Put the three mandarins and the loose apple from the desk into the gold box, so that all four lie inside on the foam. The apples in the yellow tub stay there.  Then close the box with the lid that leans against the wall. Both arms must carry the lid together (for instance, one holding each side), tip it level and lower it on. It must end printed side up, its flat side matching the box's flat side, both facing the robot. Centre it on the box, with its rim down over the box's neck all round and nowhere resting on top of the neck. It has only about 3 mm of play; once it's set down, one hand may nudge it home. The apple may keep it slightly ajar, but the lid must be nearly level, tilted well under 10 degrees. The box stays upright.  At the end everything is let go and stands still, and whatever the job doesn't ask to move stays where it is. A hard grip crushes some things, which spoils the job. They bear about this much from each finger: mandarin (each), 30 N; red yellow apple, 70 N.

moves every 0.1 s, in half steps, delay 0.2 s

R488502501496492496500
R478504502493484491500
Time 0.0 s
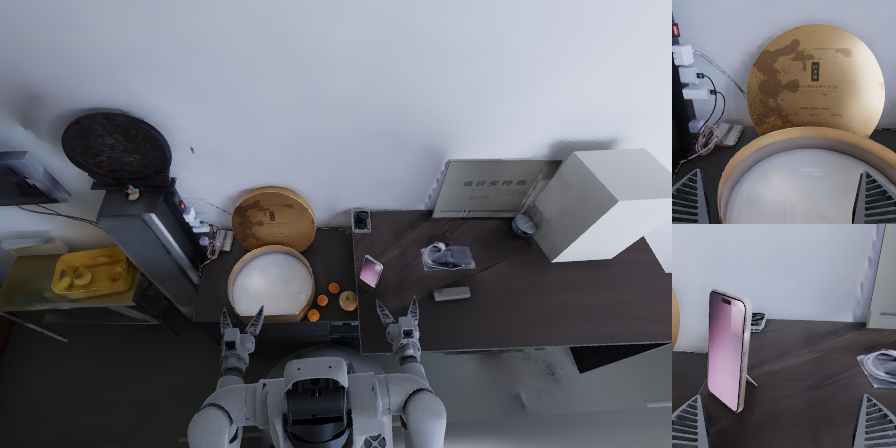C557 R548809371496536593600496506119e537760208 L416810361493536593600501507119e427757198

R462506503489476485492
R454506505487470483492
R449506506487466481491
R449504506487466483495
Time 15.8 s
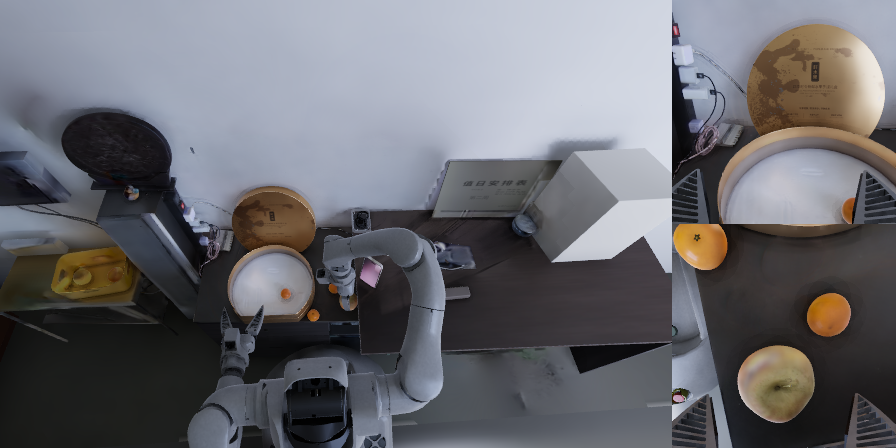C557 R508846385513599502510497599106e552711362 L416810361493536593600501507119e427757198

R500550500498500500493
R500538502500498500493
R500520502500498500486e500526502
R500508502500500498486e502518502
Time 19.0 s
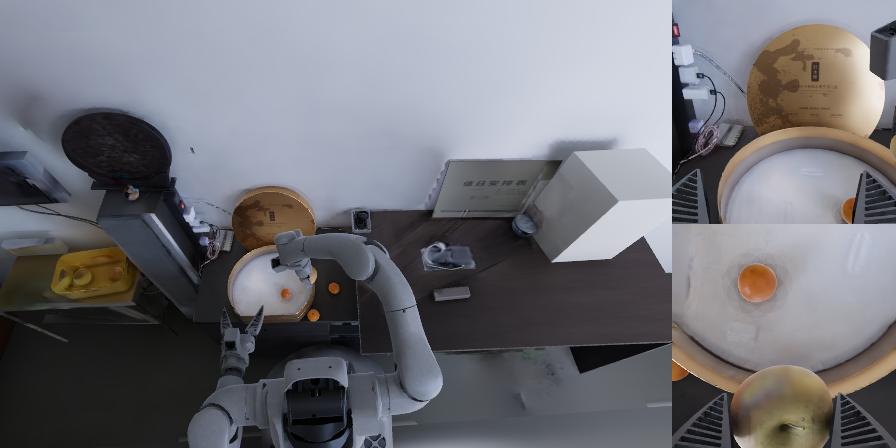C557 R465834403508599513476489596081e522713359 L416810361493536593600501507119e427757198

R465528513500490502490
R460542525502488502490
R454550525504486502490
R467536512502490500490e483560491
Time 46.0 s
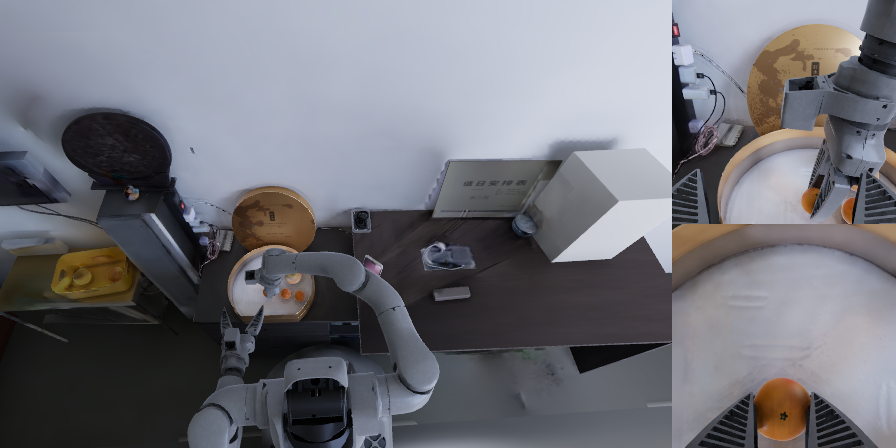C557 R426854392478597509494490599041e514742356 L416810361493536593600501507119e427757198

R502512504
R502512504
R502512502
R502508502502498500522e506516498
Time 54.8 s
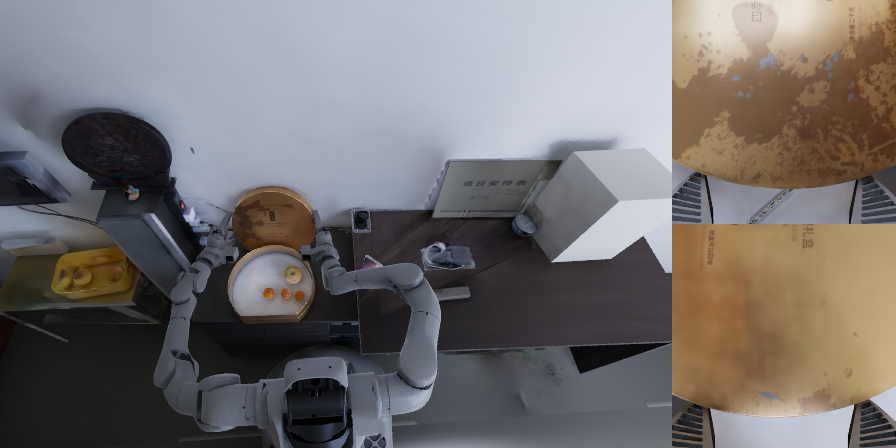C557 R472831464475532591498406533111e557761355 L385830461518534592501594466114e374774301

R475500488 L528502496
R475500488 L530500496500506498500
R475500490 L530500496500506498500
R475500490 L530500496500506498500
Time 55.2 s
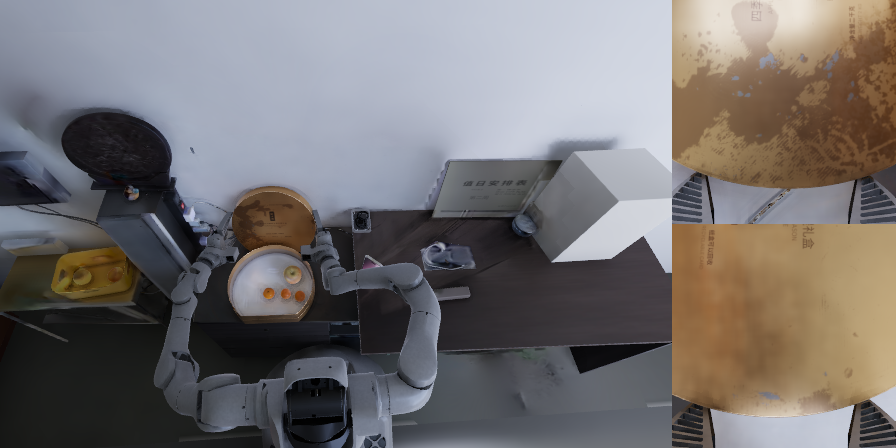C557 R472831464475532591498406533111e557761355 L385830461518534593501594466113e373774300

R475500488 L530500496500506498507
R475500488 L530500496500506498500
R475484488502496504500 L528484496504506498500
R477466488506496504500 L529466494508506499500
R475430488508496505495 L527430494510506497500
R477406488508496505495 L529406494510506497500
R477388486504496504494 L529390490504506498500
R479384480498496504495e525448514 L531386486498506498506
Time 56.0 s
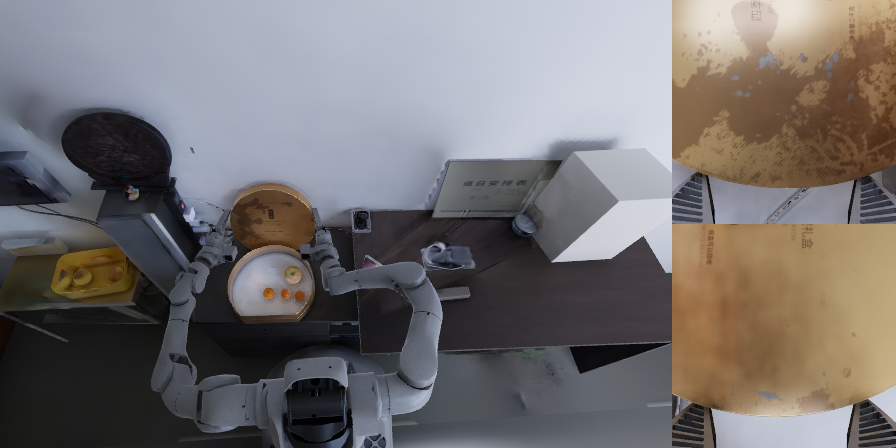C557 R472822463475529593498404529109e559759355 L384822460518530594501595470111e372773298

R479416458484496503494e525444512 L531418462484506497500
R481458434472494502495 L533460438472506496500
R479488424466494502494 L531492428468506496506
R477500424464494501500 L531502428468506496500
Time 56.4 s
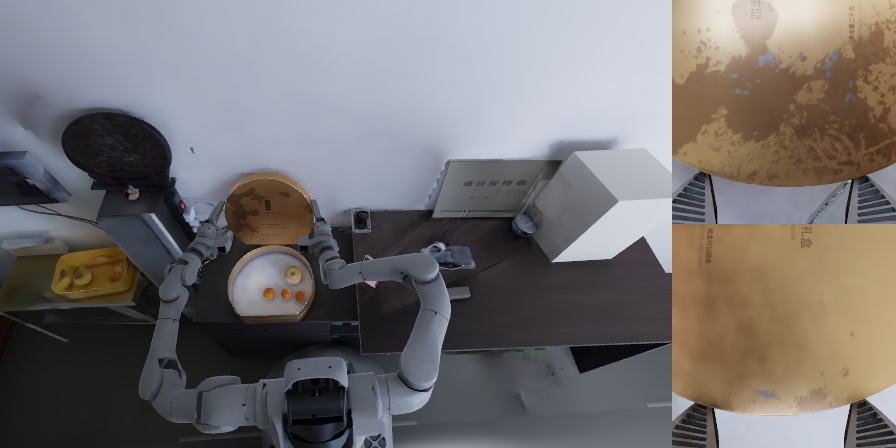C557 R472805458476535591499406535104e563749358 L384805455518537591502593462108e367768292

R477508424464496501495 L529508428468506496500
R478508422466496504500 L529508428468506496506
R476514420466494504495 L529512426466506498500
R476514420466494504495e500442506 L527514426466504498500
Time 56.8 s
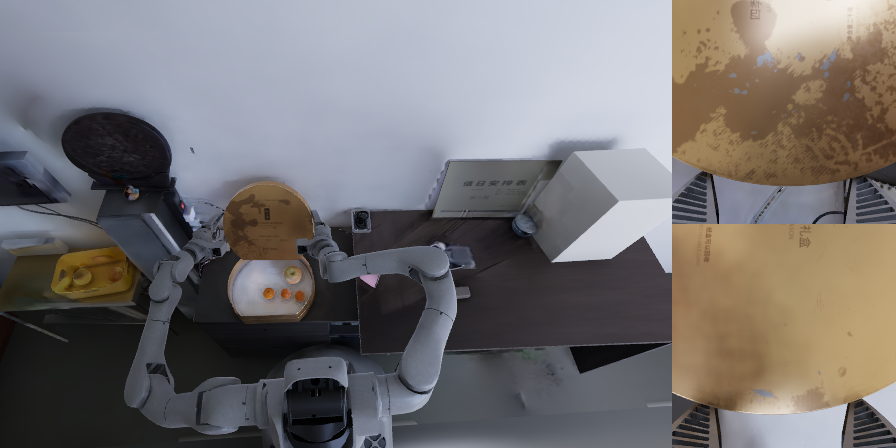C557 R473807444476556579498418558101e566739359 L385807441518557580503581441105e363762287

R474502450480496503500e496448506 L527502458482504497500
R469498454482494505500 L523502460482504495500
R471514436472494504500 L524512440474504494500
R472508448480496505500 L525506456482506497500e490454501
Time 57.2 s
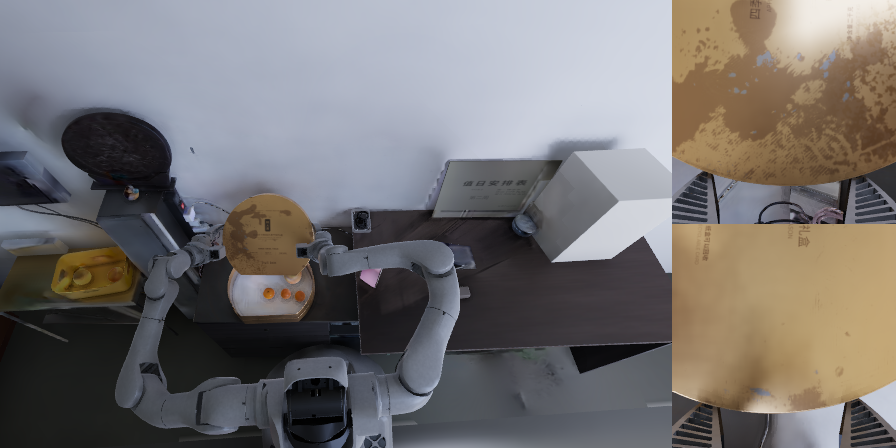C557 R474811432477571566497431573097e566731360 L385811429518572567503568426104e361755286

R472508448479496507495 L523508458482504497506e490448503
R471518432471496506495e496466502 L522516441474504496500
R470510446477496506500e494462502 L521508453480504497500
R468506450479494507500 L521506455480504495506
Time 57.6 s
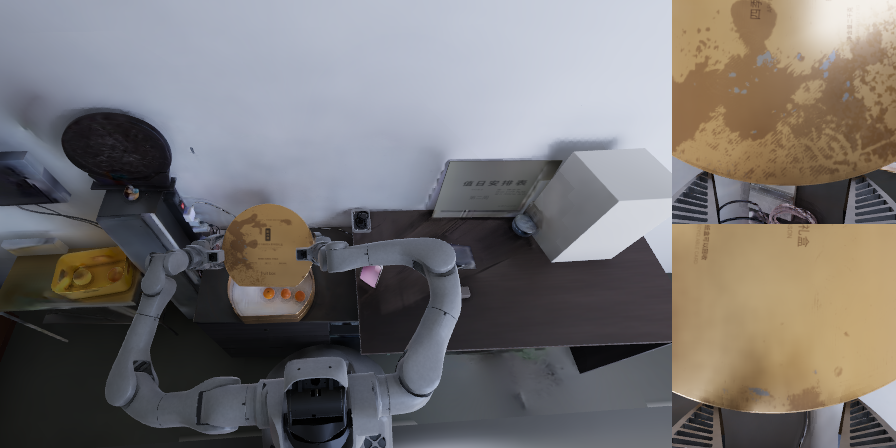C557 R474815422478582553496445583095e566728360 L386815418519582554504554416103e360748287

R469516432473494506500 L522520439472504494500e497462512
R470512446479496507500 L521512453480504495500e497460510
R466510449479496507495 L517504455482504497500
R468514440473496506495e488484503 L520516445476502496500
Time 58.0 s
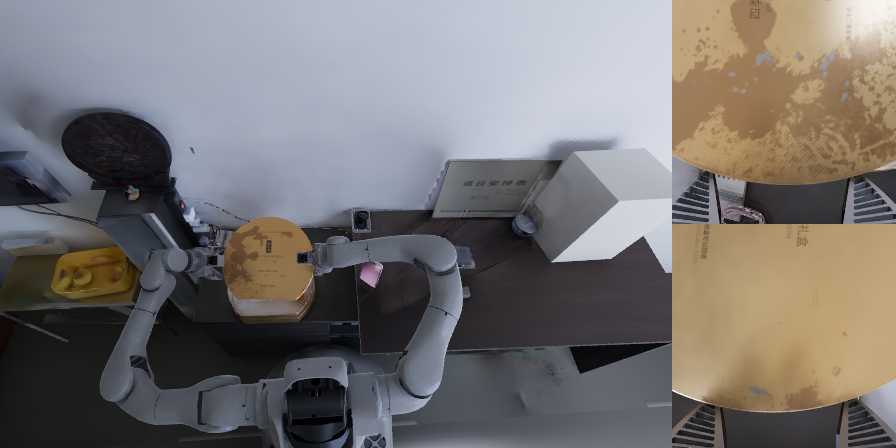C557 R475820411478589539496459591093e566723360 L386820408520590539504540408102e359743289

R470512446477496506500 L522512451478502494500
R466510465485496507500 L520512471486502493500e501474516
R466516475487496507500 L517516481488502495500
R467518482489496507500 L519514487490502495500
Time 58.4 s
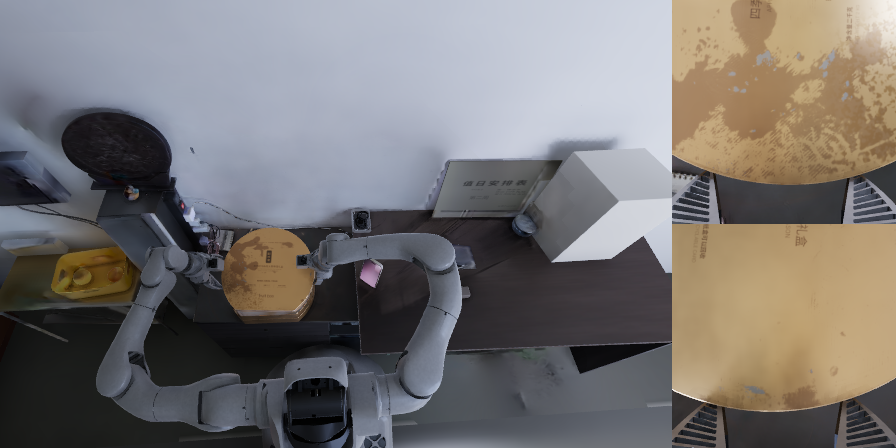C557 R475824402478594525496473596090e565722360 L386824398520594526503526403101e359739291

R469514486491496507500 L521506491492502493500
R469510486494498506500 L521504491494502494500
R469506486496498506500 L521500493496504494506
R471504486496496506500 L523502494496504494500
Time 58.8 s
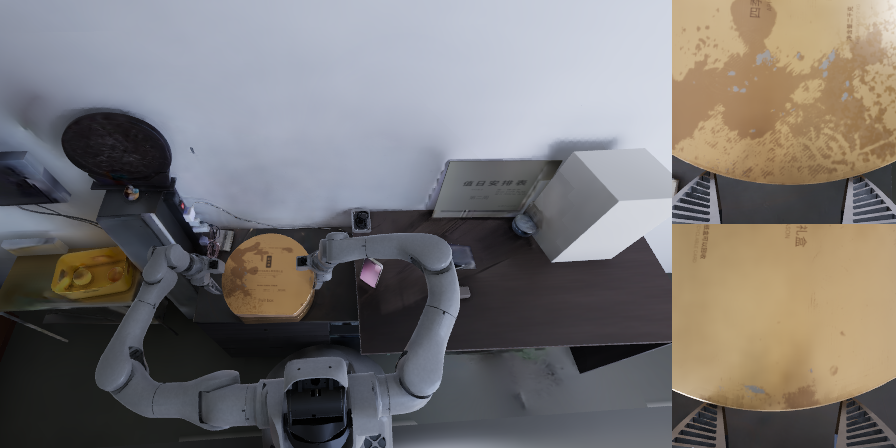C557 R474829399478596519495480598090e564723361 L385829395520596520504519402100e359737294

R473504486493496508500 L525502494496504494500
R473504488495496508500 L525502494496502494500
R473504488495498508500 L525502494496502494500
R471502488496498506500 L525502494496502494500
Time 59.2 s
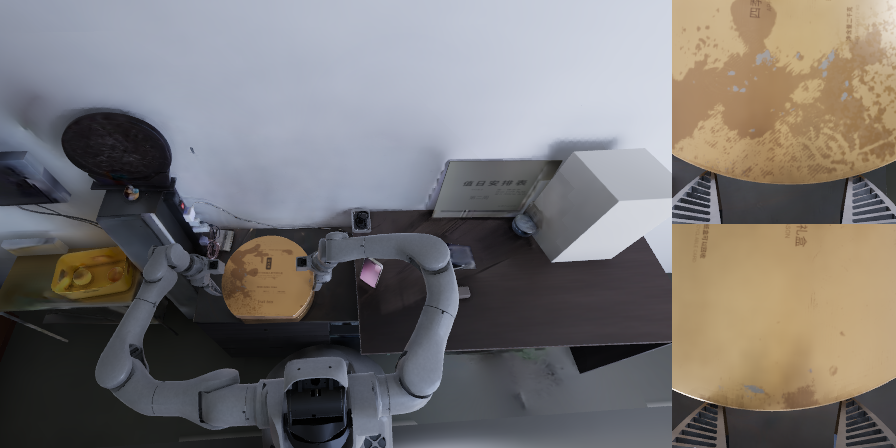C557 R474831398478596516495482598089e563724361 L385831394520596517504517401100e360736295

R471498490498496506500 L522498496498502494500
R471494492498496506500 L524494498498502494500
R473494492498496506500 L524494498498504494500
R470492494499496508500 L524492500500502494500
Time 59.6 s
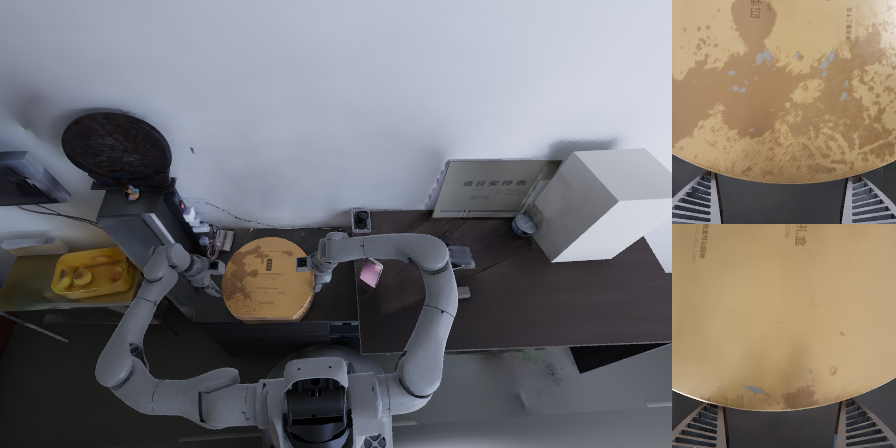C557 R474832397478597515496484599089e563725361 L385832394520597516504515401099e360736296

R470492494499496508500 L524492500
R473492492500498506500 L524496500
R473492490500498506500 L524496498500504494500
R473492490500498506500 L524496498498504494500
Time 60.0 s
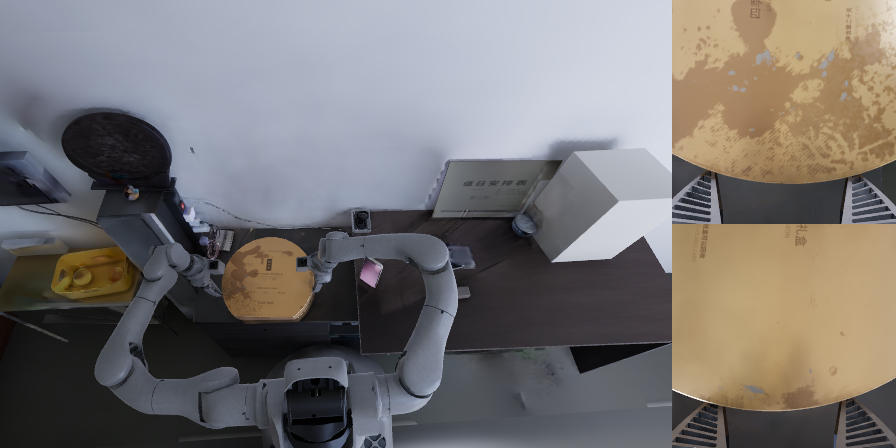C557 R474832397478596514495484599089e563725361 L385831394520597515504515401099e360735296

R473492490500496506500 L526496498498502494506
R475492492500496506500 L526496498
R473492492500496506500 L526496498
R473492490498496506500 L526496498
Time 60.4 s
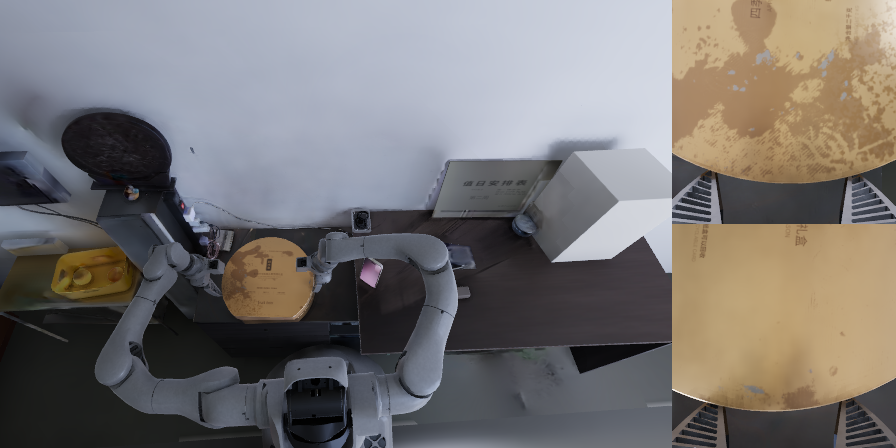C557 R474832397478596515496484599089e563725361 L385831394520597515504515401098e360735297

R473492490498496506500 L526496498
R473492490500498506500 L526496498
R473492492500498506500 L526496498
R473492490500496506500 L526496498500504496500
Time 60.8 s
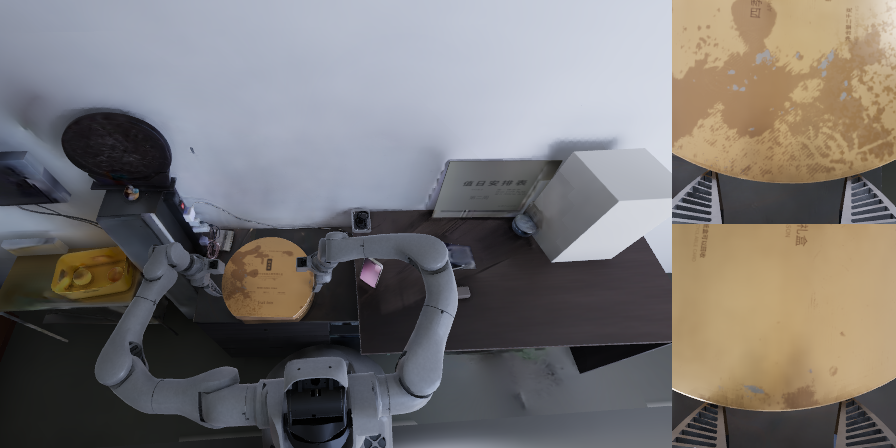C557 R474832397478597515496484599089e563725361 L385831394520597515504515401098e360735297

R473492490498496506500 L526496498500504496500
R473492492497496508500 L524496498500504494500
R471492492499496508500 L524496498500504494500
R471492492500496506500 L524498498500502494500
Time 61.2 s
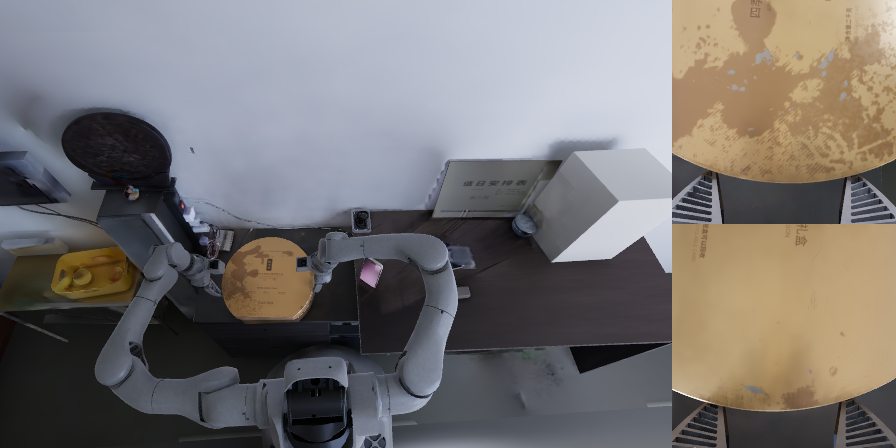C557 R474832397478597514496484599089e563725361 L385831394520597515504515401097e360735297

R473492492500496506500 L524498498500502494500
R473492492500498506500 L526496498500504494500
R475492492500498506500 L528496498500504494500
R475492490498496506500 L526496498500504494500
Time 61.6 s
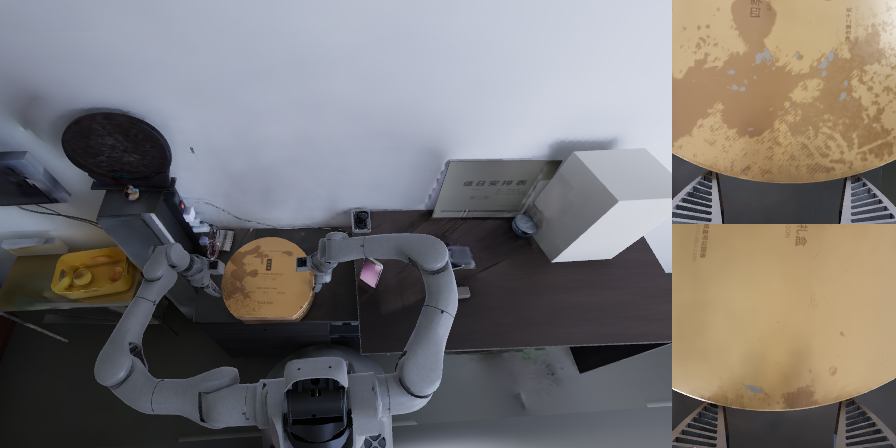C557 R474832397478596515496484599089e563725361 L385831394520597516504515401097e360734296

R473492490498496506500 L526496498498504494500
R473492492500498506500 L526496498498504494500
R473492492500498506500 L526496498
R473492490500496506500 L526498498
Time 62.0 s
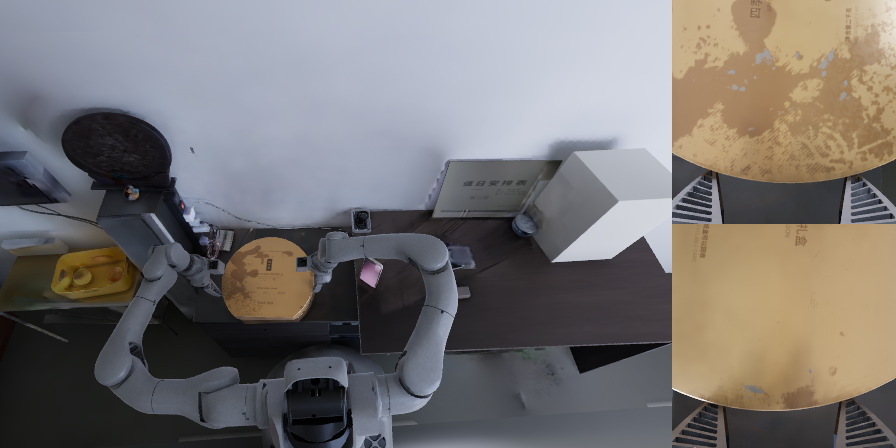C557 R474832397478597514496484599089e563725361 L385831394520597515504515401097e360735296

R472494498500492506500 L525504492500498494500
R470496504500488504500 L525508486500494494500
R468496506498486504500 L523510482500492494500
R468502500498490506500 L521514487500496494500
